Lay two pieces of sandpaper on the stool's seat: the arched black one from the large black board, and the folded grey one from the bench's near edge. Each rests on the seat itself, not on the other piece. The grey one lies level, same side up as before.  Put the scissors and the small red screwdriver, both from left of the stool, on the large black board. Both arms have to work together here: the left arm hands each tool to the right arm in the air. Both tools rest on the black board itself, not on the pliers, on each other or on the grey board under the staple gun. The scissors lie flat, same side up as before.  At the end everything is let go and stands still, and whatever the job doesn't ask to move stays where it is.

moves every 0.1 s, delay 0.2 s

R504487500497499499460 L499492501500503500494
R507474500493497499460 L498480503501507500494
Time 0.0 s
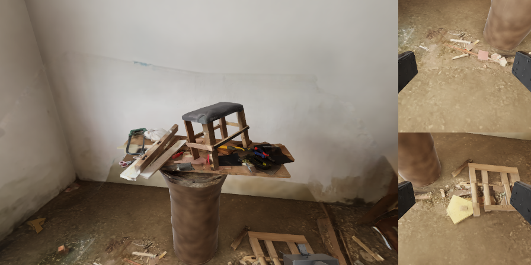C522 R606707393498568573600500503094e615664257 L399719375500568574600498502094e394667238 E500523

R511458502490496498475 L494471503501509501500
R514449502487495497491 L493466503501511501500
R516445503487494497500 L494463504501512500500
R516444503488495498500 L494464504501512500500
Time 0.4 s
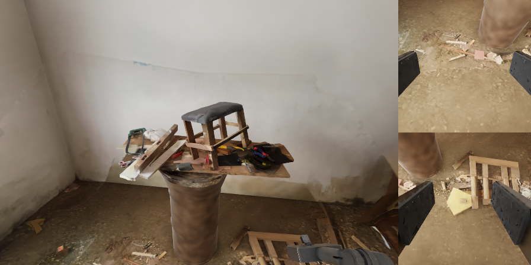C522 R608694392496577564600499508054e618660268 L397711375507568573600497493089e382664239 E500523

R516445503488495498500 L494464504501513501500
R516445503487495497500 L494463503501513501500
R516444503487495497500 L494463503501512501500
R516444502487495498500 L494464503501512500500
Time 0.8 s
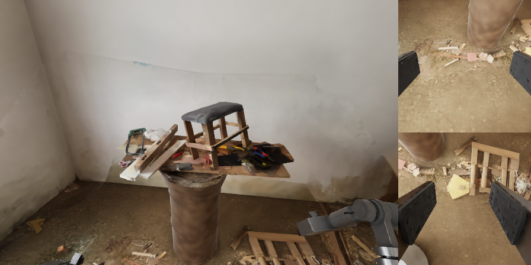C522 R614671393493588548599498517051e625647293 L395697377520567571597497476089e360656245 E500523

R516445502487495498500 L494463503501512500500
R516445502488495497500 L494463503502512501500
R513447502490497497500 L495463503502512501500
R511451502492498498500 L495464502501513500500e456449518
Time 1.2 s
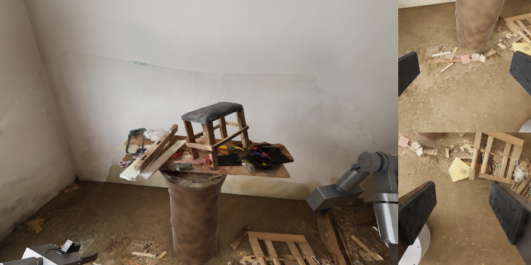C522 R619651394492595531597500525051e629628313 L392685378530567568592497462089e342644250 E500523

R508455501495498499500 L495464502501513500500e459445518
R507458500496499499500 L493464502501512501500
R500465498499500499500 L494464502501512501500
R497480497497501500500e474471505 L497476501500507500500
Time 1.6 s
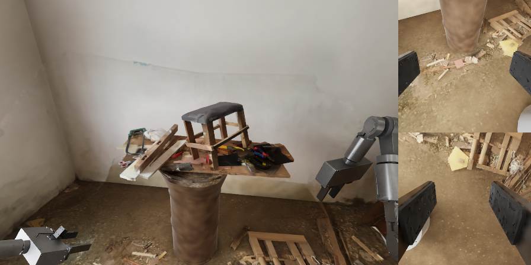C522 R625630395495598520596499529051e628607326 L390669379543565563584497446089e325625257 E500523

R501478499497500500500e489473502 L498476501500506500500
R501471498501500500500 L498468500500510500500
R501480500498500500500 L498476501501507500500
R501479500 L497475502501507500500
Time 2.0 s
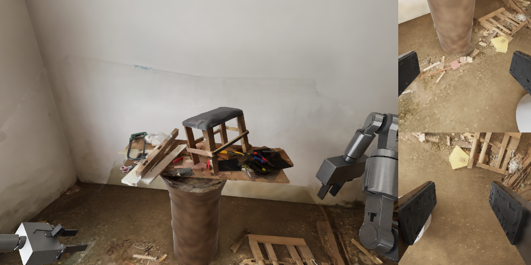C522 R622622395495598518596500529051e610599330 L385663381551566555574498433089e316609264 E500523

R502471498501501499500 L498469500500511500500
R502480499499501499500 L499475501500507499500
R501479500 L499476501500507499500
R501472498501500500500 L497469501501511500500
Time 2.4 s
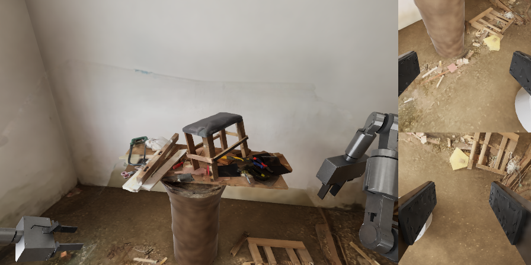C522 R622621397495598518595500530051e610598332 L382660384557565550567499425089e315603269 E500523

R502480499499500500500 L499475502501507500500
R502479499 L499475501501506500500
R501472498500501499500 L498469500501511500500
R502480499498500499500 L499476501501507500500
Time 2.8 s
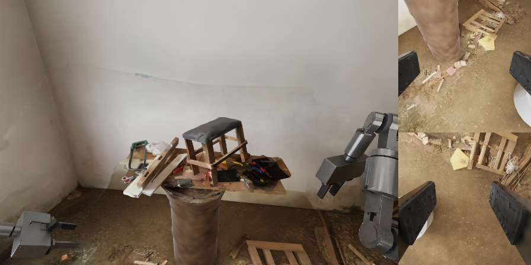C523 R621625396494598518595500530051e609602330 L380665383562565544558499418089e316608272 E500523

R502479500 L499475502501507499500
R502484499 L500483499500506500500
R501493499 L502489501
Re501503500 L502496500
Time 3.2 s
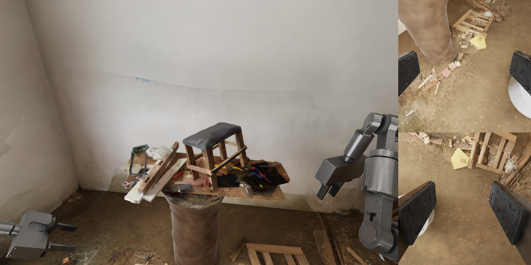C523 R622630398495598517595500530051e610606333 L379670386567565537549499413089e319614279 E500523

R502501499e501505500 L502498499
R502501499e501505500 L501498499
R501500499e501506500 L501498499
Re500505500 L501499499
Re500505500
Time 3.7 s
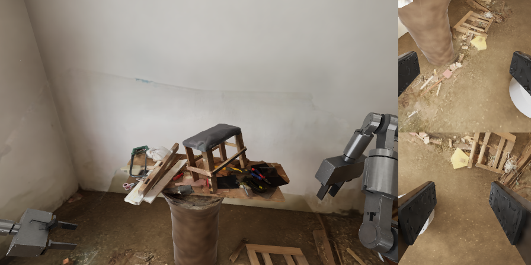C523 R623628397495598517596500529051e611604332 L381668387567565536548500412089e320611280 E500524

E500587
E500587
E500544
E500508
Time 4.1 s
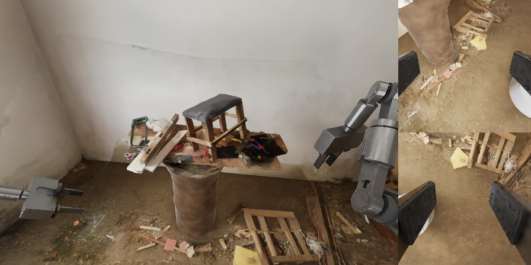C531 R621624397495598517595500530051e610600332 L379664385567565537548500412089e319607278 E500532

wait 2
B504498501
B509497502
B514495503
B517494504
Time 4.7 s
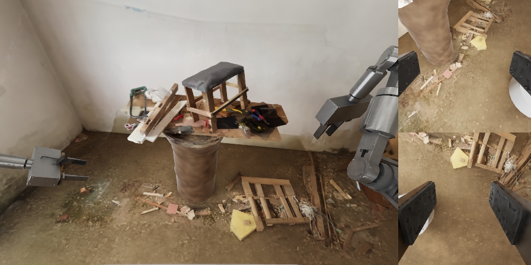C540 R622623395495598517595500531051e611599330 L380663380567565537549500413089e321606273 E500540

B518493504
B518493504
B518493505
B518493505
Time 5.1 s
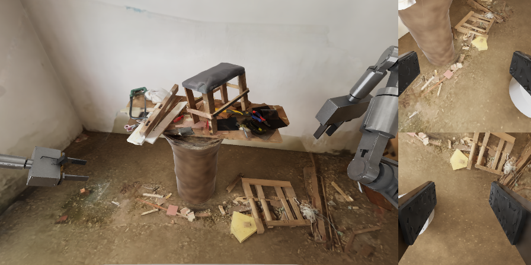C540 R620621394495598517595500530051e608597328 L377661380567565537549500413089e318604273 E500540

B518493504
B518493504
B518493504
B518493504
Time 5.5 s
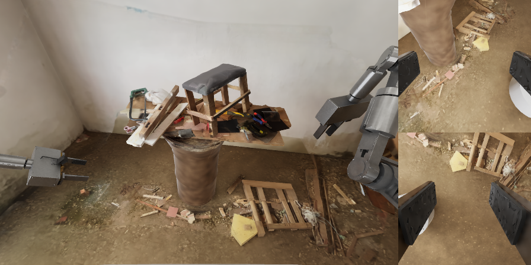C540 R624623397495598517595500530051e612598331 L381662383567565537549500413089e322606276 E500540

B518493505
B517493505
B517493504
B517493504
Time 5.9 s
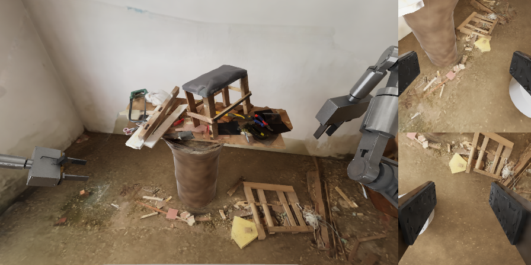C540 R619621395495598517595500532051e609597330 L377660378566565538550500414089e320604269 E500540

B518494504
B518494504
B518493505
B518493505
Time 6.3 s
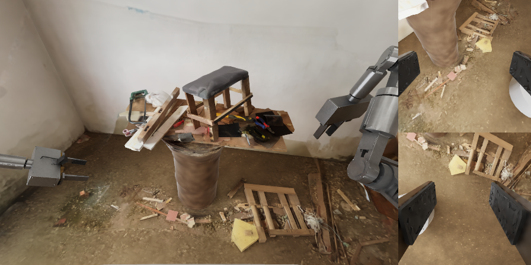C540 R623624392495598517595500530051e611600327 L380664380567565537549500413089e320607273 E500540

B518493505
B518493504
B518493504
B518493504
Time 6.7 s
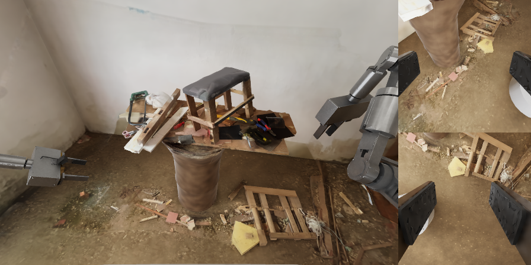C540 R622623393495598517595500530051e611599327 L380663379567565537549500413089e321606271 E500540

B518493504
B518493504
B518493504
B518493505
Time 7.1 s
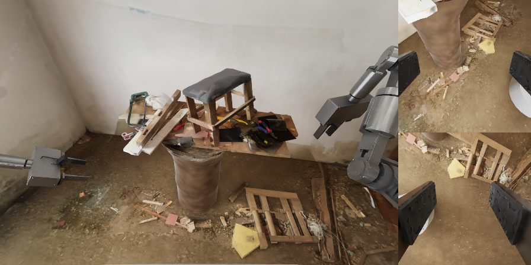C540 R625619395495598517595500530051e614595330 L383659382567565537548500413089e323602275 E500540

B518493505
B518493504
B518493504
B517493504
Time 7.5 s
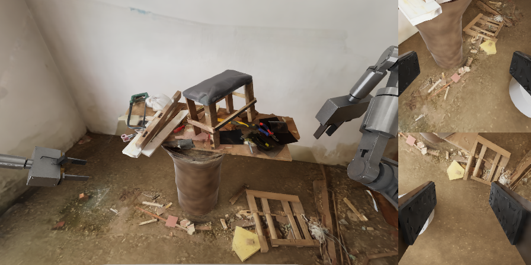C540 R622625393495598517595500530051e611600327 L380664380567565537548500412089e320608273 E500540

B517493505
B517493505
B518493504
B518493504
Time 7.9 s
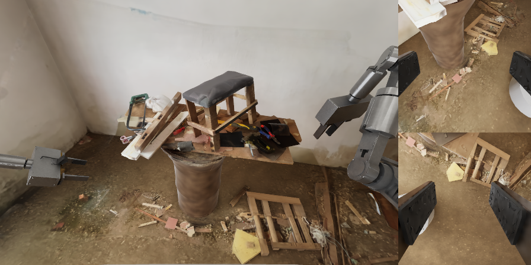C540 R620626394495598517595500530051e609601329 L378665382567565537548500412089e318609276 E500540

B518493504
B518493504
B518493505
B518493504
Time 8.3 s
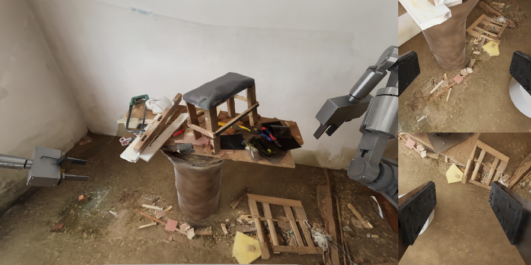C539 R621621394495598517596500529051e609596329 L378660384567565536548500412089e317604278 E500540

B518493504
B518493505
B518493505
B518493505
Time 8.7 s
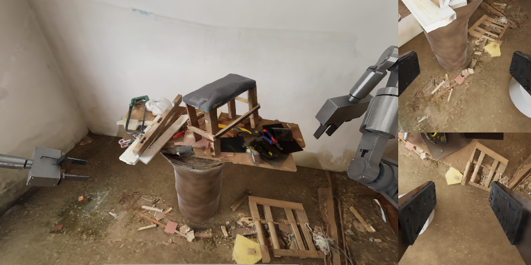C539 R619621388495598517595500530051e607596323 L377660376567565537548500412089e317604269 E500540

B518493504
B517493504
B517493504
B517493504
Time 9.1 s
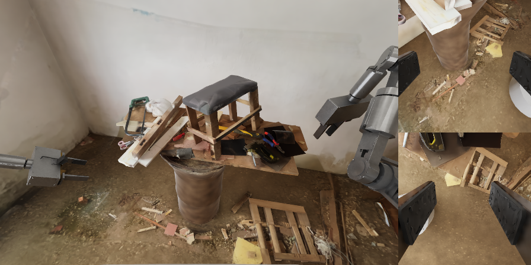C540 R620627395495598517595500530051e609602330 L378666382567565537549500413089e318610275 E500540

B518493504
B518493505
B518493505
B518493504
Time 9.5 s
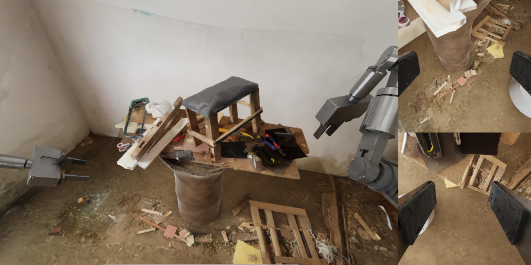C540 R621622393495598517596500529051e609597328 L378661382567565536548500412089e318605275 E500540

B518493504
B518493504
B518493504
B518493505
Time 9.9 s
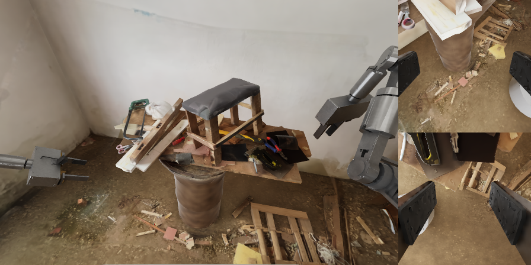C540 R618622392495598517596500529051e606597327 L376661382567565536548500412089e315604275 E500540

B518493505
B518493504
B518493504
B517493504
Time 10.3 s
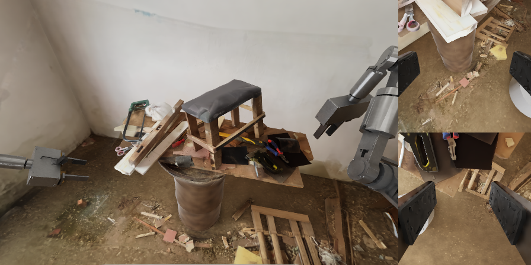C540 R622621387495598517596500529051e610597322 L380660377567565536547500412089e319604271 E500540

B517493504
B517494505
B518494505
B518493504
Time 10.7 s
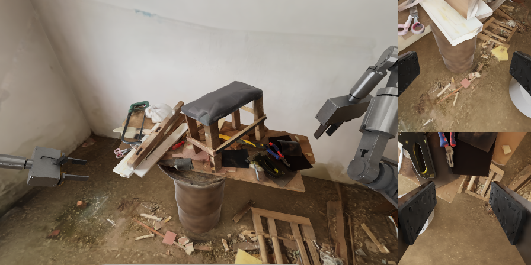C540 R619623391495598517595500530051e608599326 L377663378567565537549500413089e317606271 E500540

B518493504
B518493504
B518493504
B518493504
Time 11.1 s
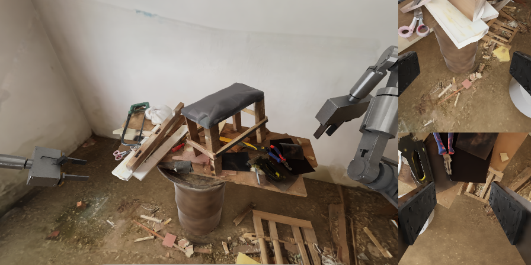C540 R623622392495598517596500529051e611597327 L380661381567565536548500412089e319605275 E500540

B518493505
B518493505
B518493505
B517493504
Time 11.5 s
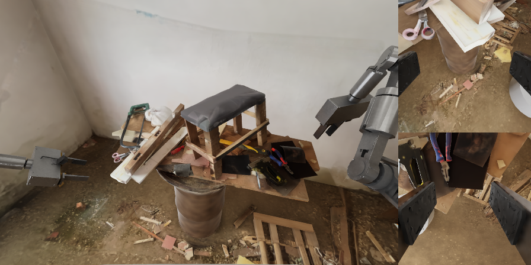C540 R624623391495598517595500530051e612598325 L381662378567565537548500413089e321605271 E500540

B517493504
B517493504
B518493504
B518493504
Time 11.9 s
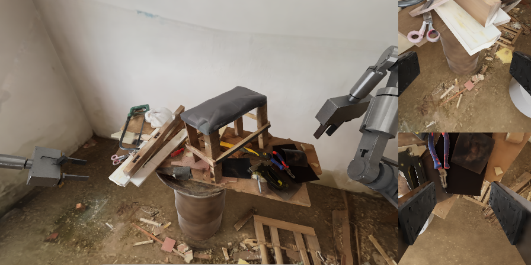C540 R621628392495598517596500529051e609603327 L379667383567565536547500412089e317610277 E500540

B518493505
B518493505
B518493504
B518493504
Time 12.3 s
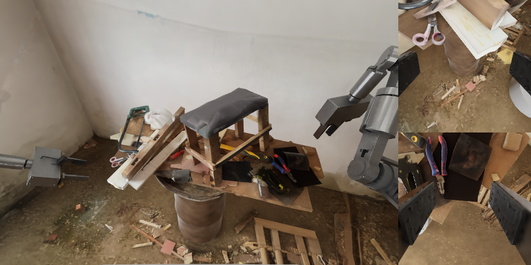C540 R622622394495598517596500529051e610598328 L379662384567565536547500412089e318605277 E500540

B518493504
B518493504
B517493504
B517493505
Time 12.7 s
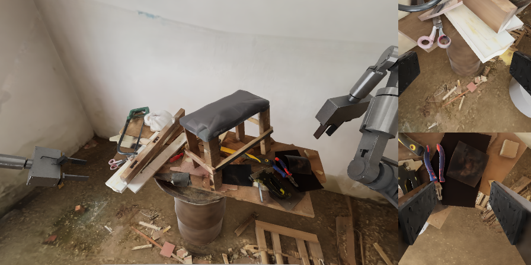C539 R622622390495598517596500528051e609598325 L379661383568565535546500411089e317605278 E500540

B517493505
B518493505
B518493504
B518493504
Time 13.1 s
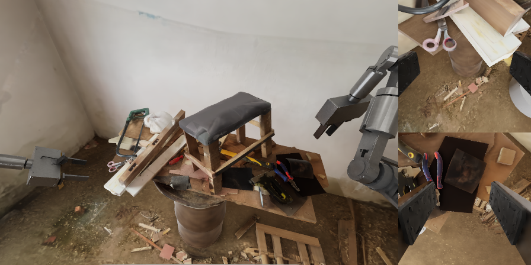C540 R622625392495598517595500530051e611600327 L380664380567565537548500412089e320608273 E500540

B518493504
B518493504
B513494503
B508496502
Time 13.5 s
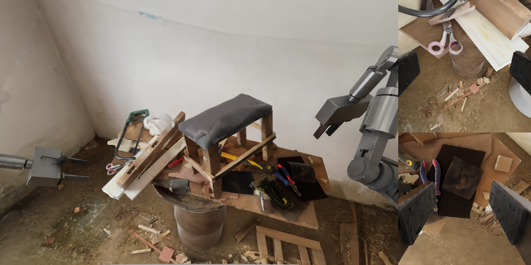C539 R621621394495598517595500530051e610597329 L379661381567565537549500413089e320604274 E500540

hold
hold
hold
hold
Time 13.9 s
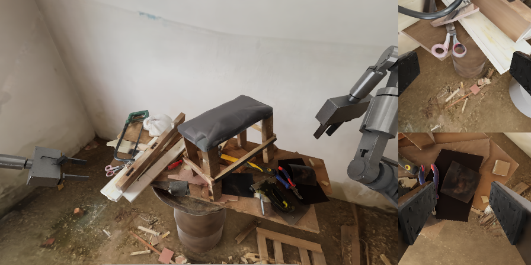C540 R624625389495598517595500530051e613601324 L382665376567565537549500413089e322608269 E500540

R502511501501503500500e499509496
R506541503502510501500e496531486
R510574501503517501500e493553472
R514593495504521500500e491566459
R516595487504522500500e490565452
R516581481503519501500e491554455
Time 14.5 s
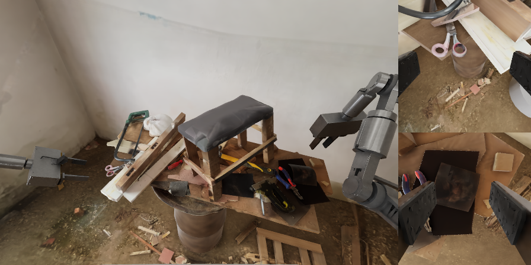C540 R628647390498598521599499511051e611616316 L382665376567565537549500413089e322608269 E500540

R511552484502512500500e494534468
R504521492501505500500e497514486
R500504498
hold
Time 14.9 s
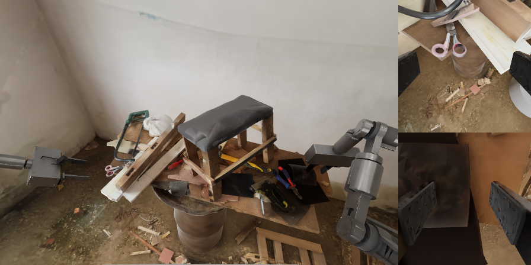C540 R634675384503597525599500487051e608635301 L382665376567565537549500413089e322608269 E500540

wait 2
R500500501
R501502501
R501503501
R501503501
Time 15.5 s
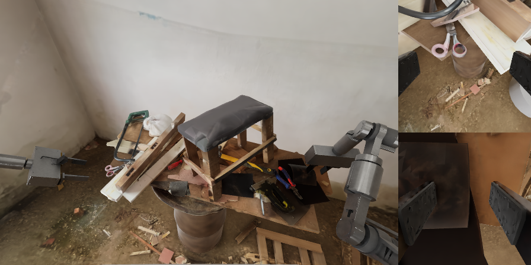C540 R634675385503597526599500487051e608636301 L382665376567565537549500413089e322608269 E500540

R501502501500501500500
R501502501
R501503501
R501503501
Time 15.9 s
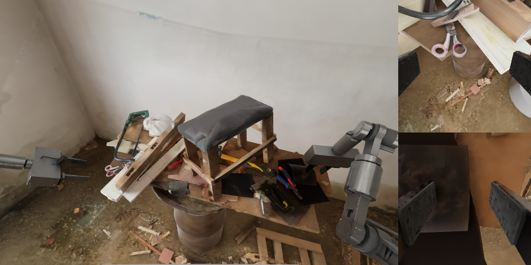C540 R634676385503596526599500487051e608636300 L382665376567565537549500413089e322608269 E500540

R500503501
R500502501
R501503500
R501503500500501500500
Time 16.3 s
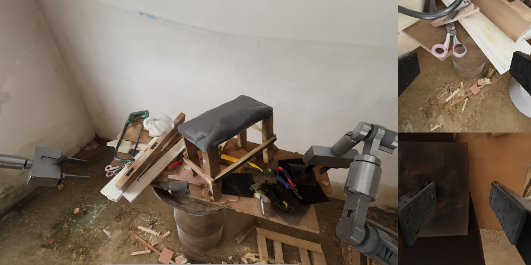C540 R634677386503596526599500486051e608636300 L382665376567565537549500413089e322608269 E500540

R500503500
R500503500
R500503500
R500503501
